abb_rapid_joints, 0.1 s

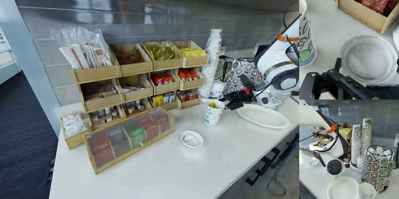R joints -16 21 -21 -135 105 130 32, 520 -237 49, 75 28 -60, 36 -93 1, 88. Camera 378 476 418, 63 -62 -47, -71 -71 -2
MoveAbsJ [-15.7,21.4,-21.1,-134.5,105.1,130.1,31.6], vmax, fine, tool0;
g_MoveTo 88.2;

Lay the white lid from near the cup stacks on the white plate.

MoveAbsJ [-17.0,10.6,-24.0,-145.6,109.7,134.7,30.7], vmax, fine, tool0;
